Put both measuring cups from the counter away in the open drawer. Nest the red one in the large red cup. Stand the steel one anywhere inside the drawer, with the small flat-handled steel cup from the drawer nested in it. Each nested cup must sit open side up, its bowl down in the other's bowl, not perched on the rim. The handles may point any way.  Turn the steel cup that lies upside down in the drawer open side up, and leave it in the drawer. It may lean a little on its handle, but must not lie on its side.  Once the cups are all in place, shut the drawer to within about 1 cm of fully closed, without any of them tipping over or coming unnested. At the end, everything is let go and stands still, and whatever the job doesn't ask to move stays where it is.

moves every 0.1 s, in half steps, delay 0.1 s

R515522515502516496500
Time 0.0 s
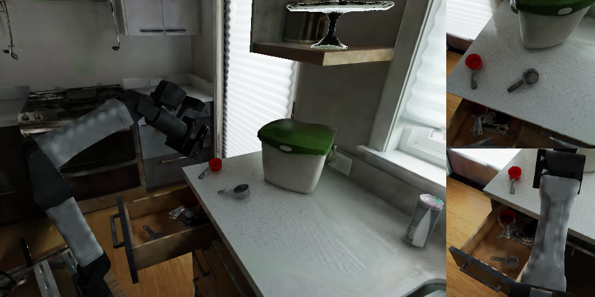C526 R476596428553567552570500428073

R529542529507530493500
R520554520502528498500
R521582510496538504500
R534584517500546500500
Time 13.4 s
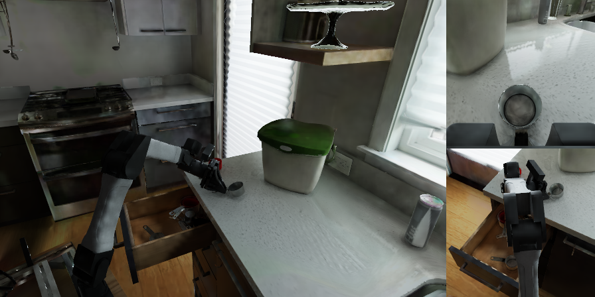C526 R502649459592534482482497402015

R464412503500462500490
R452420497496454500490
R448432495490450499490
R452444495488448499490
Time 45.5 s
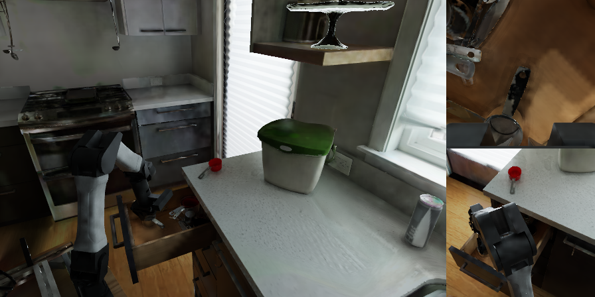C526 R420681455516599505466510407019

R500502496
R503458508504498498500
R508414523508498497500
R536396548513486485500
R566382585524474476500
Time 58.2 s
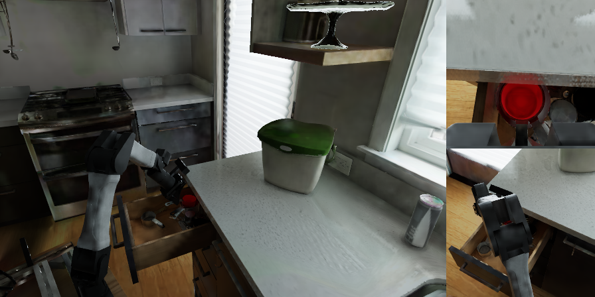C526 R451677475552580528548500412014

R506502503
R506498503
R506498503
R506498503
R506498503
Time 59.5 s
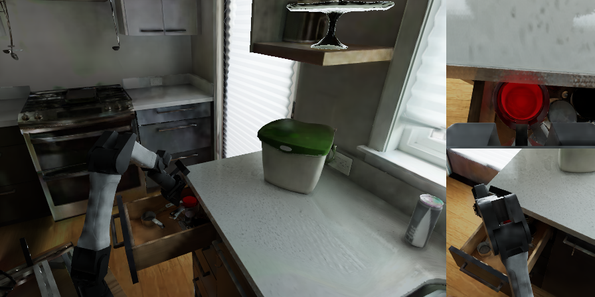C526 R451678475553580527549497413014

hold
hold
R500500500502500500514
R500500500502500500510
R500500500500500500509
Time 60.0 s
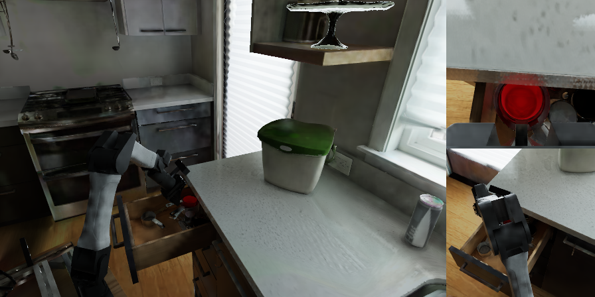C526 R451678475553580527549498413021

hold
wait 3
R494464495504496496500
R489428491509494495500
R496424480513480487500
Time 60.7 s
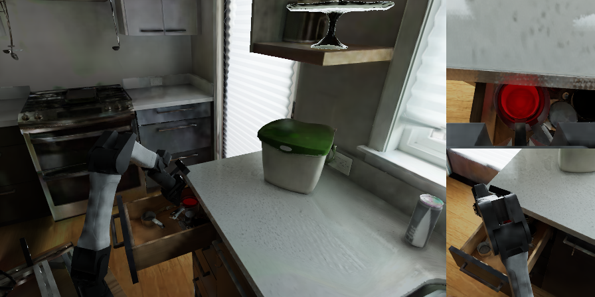C526 R451677475553580528549497413023

R505430468520468482500
R510458457516460477505
R512490441506456478505
R512504439502452478505
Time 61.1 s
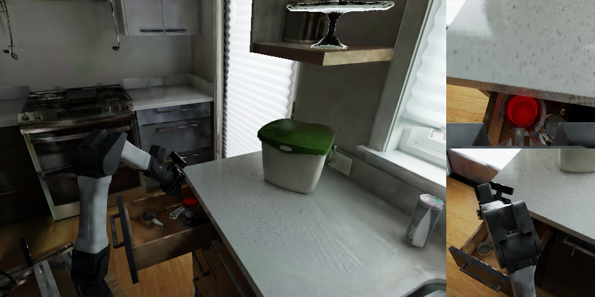C526 R454667474557568547559505420026

R510504443502450478500
R507498448504448478505
R503498452506446476505
R500502456506446476506
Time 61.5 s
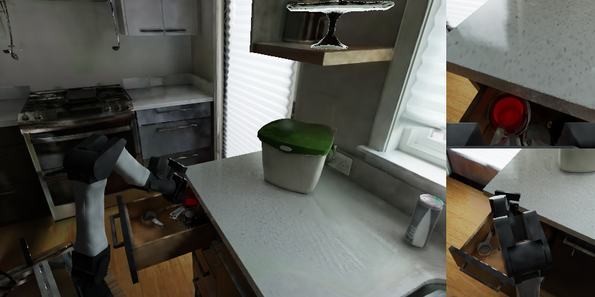C526 R459667467554556562575502433030

R496508457506444476500
R492520459504444478507
R486528462504446482505
R479528472499456488500
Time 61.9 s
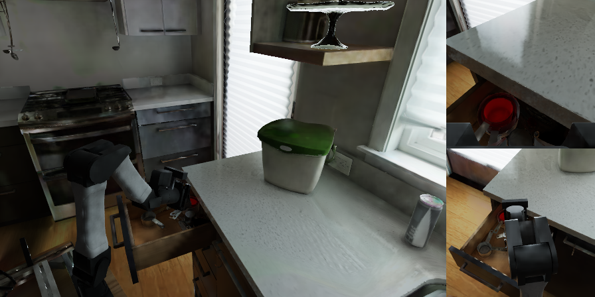C526 R464667462546543577587496450037

R474540475497456490509
R472546477499458490509
R474546473501460490500
R472548473499464494508
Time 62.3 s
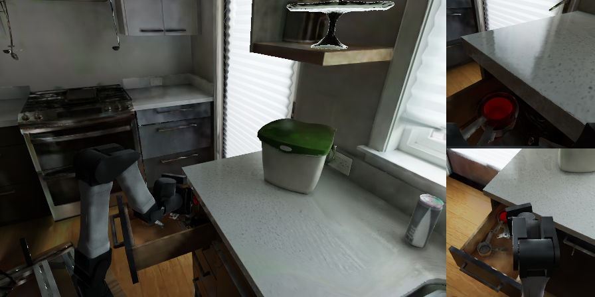C526 R466668460536535587593490465048

R470542479498466496508
R472538481498470496505
R472536481500470496500
R474534481498474496500
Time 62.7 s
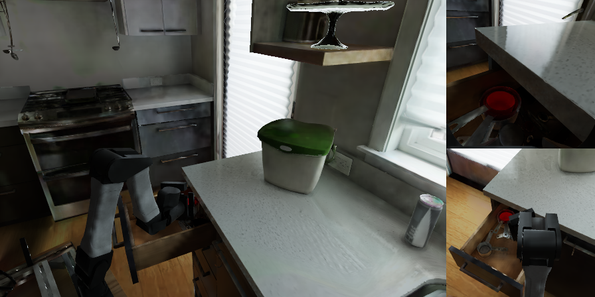C526 R466671458527530592596485477056

R471530483496480500500
R469522487496484502500
R473516487498488504500
R475518486496492504500
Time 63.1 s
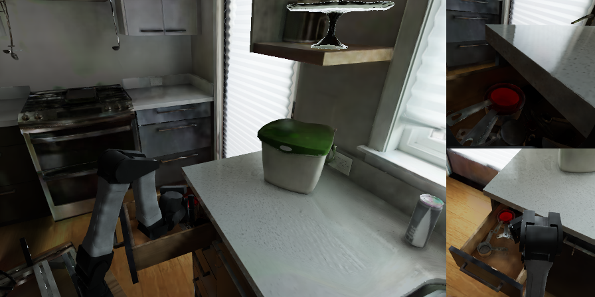C526 R466673457521528594597483483056

R477520486495494506500
R483514490496496504500
R490506497
R494502497
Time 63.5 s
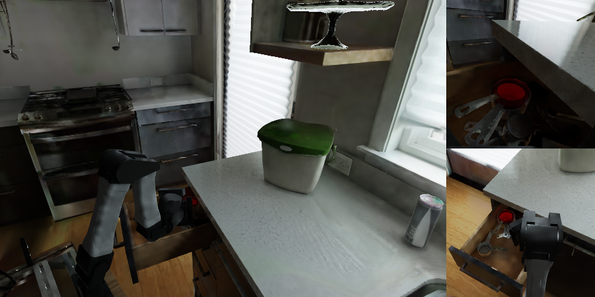C526 R463675456518530594598484486056

hold
hold
hold
hold
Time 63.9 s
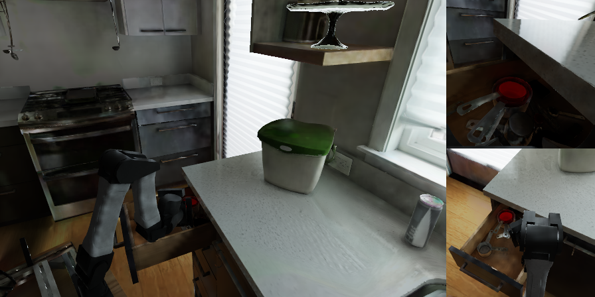C526 R463676455518530594598485487056

R506512517
R511526529
R515524528
R520512538
R524502544507502495500
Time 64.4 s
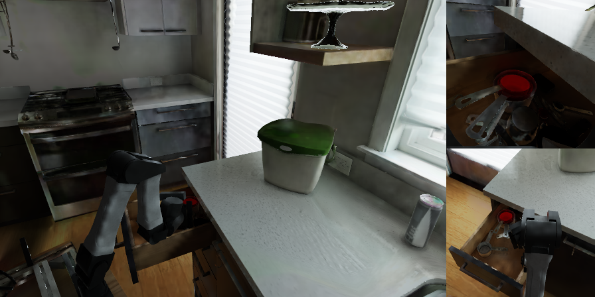C526 R463681456516533593598486488056

R524500543506502497500
R519502536
R517500534
R517500536
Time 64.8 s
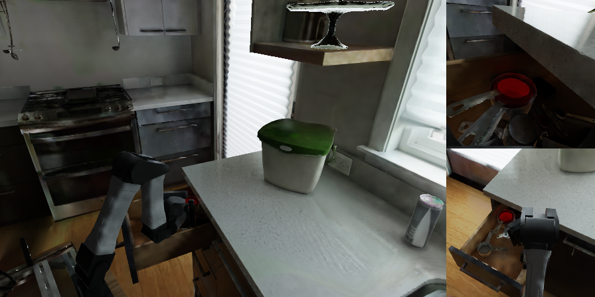C526 R464682461516531594598485489056

R515500530
R516498524502506500500
R514498517
R513496515
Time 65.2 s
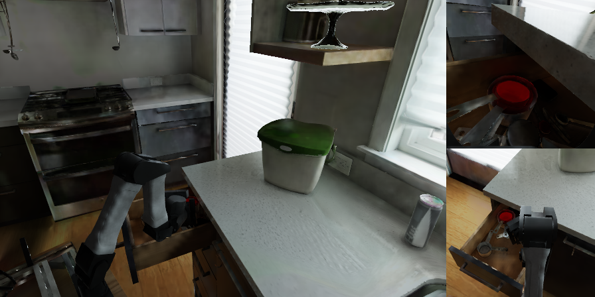C526 R465683463516531594598484489056

R513496515
R511496515
R511496515
R509502513
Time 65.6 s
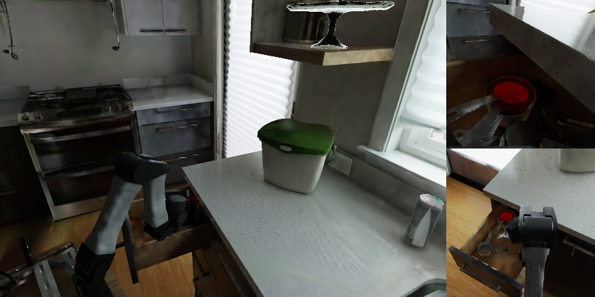C526 R465683464517531594598484488056

R505510509
R503516506
R501512506
R503502506
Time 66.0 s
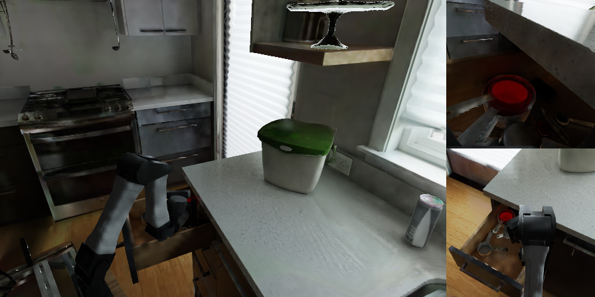C526 R466685465518532593598485487056

R504496504
R504496504
R502496504
R502496504
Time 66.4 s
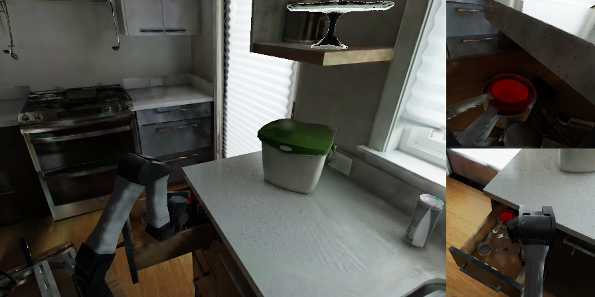C526 R466686465518531593598485487056

R502496502
R502498502502500498495
R500498502502500498495
R500500500500500500490
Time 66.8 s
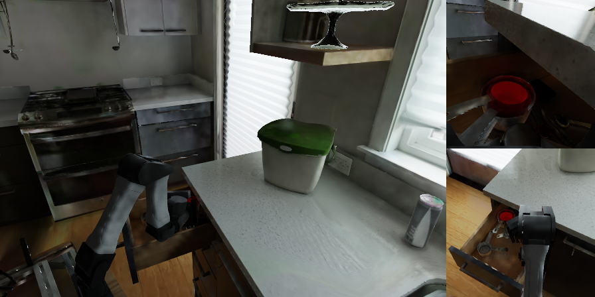C526 R466685466518530594598484486052

R500500500500500500490
R500500500500500500495
R500500500500500500490
R500500500500500500495
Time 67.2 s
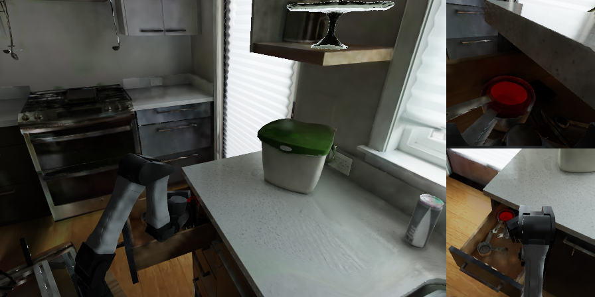C526 R466685466518530594598484486049

R500500500500500500495
R500500500500500500495
R500500500500500500505
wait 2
R500500500498510500500
R502498500498520498500
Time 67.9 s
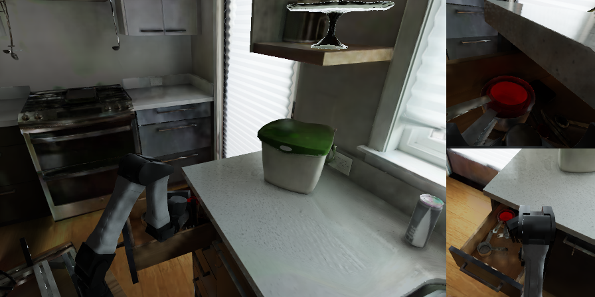C526 R466685466518530594598484486049

R504498498498528498500
R507498493498532498500
R505500490498534498500
R503500486498536498500
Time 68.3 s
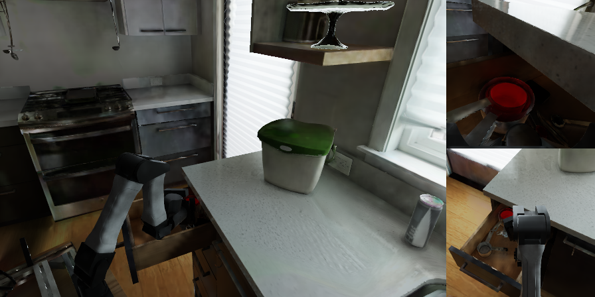C526 R467685468530530590595482474049

R504502484496536500500
R506502482496536500500
R506502482496528500500
R508502483496518498500
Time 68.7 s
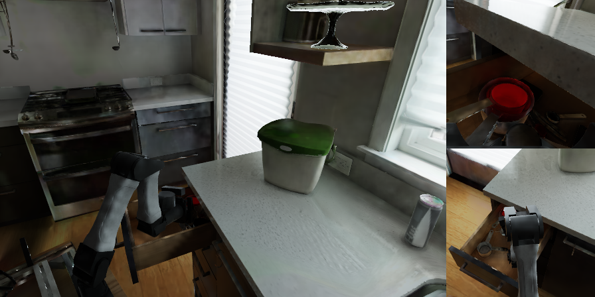C526 R467684468544530585590481460049

R508500483496510498500
R508500483496506498500
R505476486493504489500
R503450488490504479500
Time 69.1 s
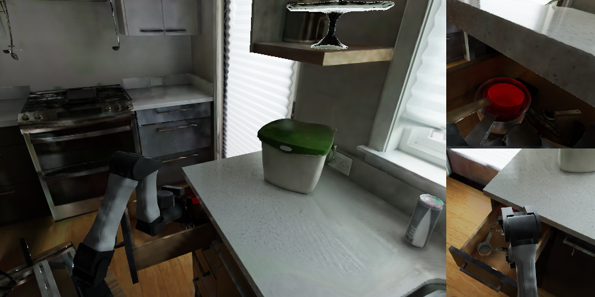C526 R467684468548530582587481455049

R504434482483506470500
R506424480481506464500
R513426465482514460500
R521434450480522460500
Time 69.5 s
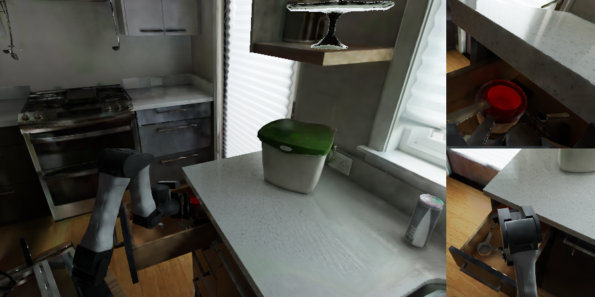C526 R467678466554532578584467456049

R525452432479530466500
R532458423481536472500
R534460419488542481500
R534460417491544485500
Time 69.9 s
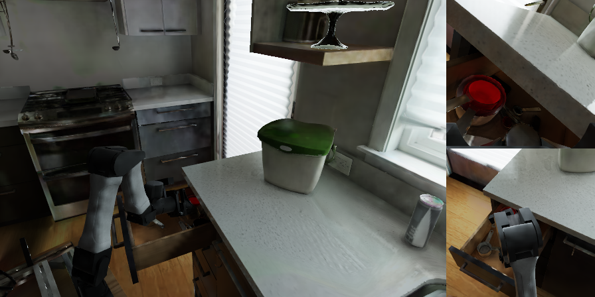C526 R470673458568531567571451450049

R517454425508540497500
R503452430521538508500
R493448443532534519500
R490446457540532526500
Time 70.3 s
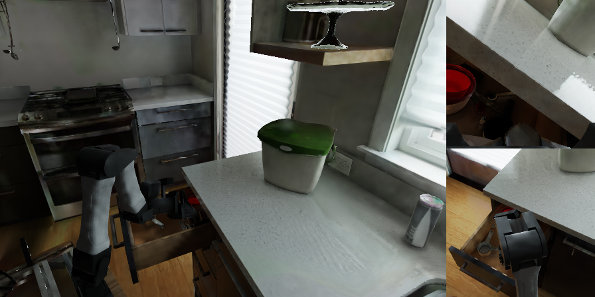C526 R473669447580531551560450438049

R498432478543530530500
R507424493543528534500
R515416511543526536500
R526404527545528536500
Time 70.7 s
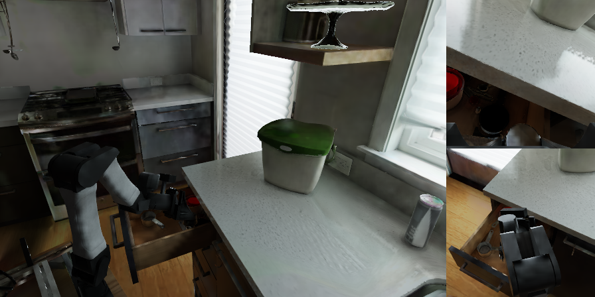C526 R470664440581542541556464426049

R525406531543524538500
R521414530540522540500
R523428528536522542500
R523438530534522543500
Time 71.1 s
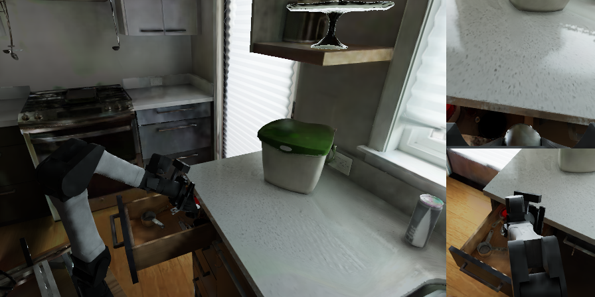C526 R474654440576557531549482415049

R527442531534522543500
R529452531532520543500
R529464529528520547500
R531468529526520547500
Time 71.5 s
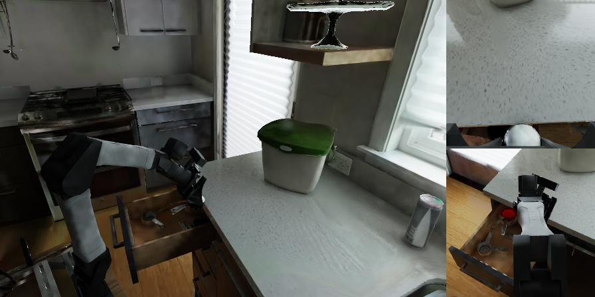C526 R479646441566570526538499407049

R533468531526520547500
R535466530526520545500
R537468530526520545500
R540470528526520545500
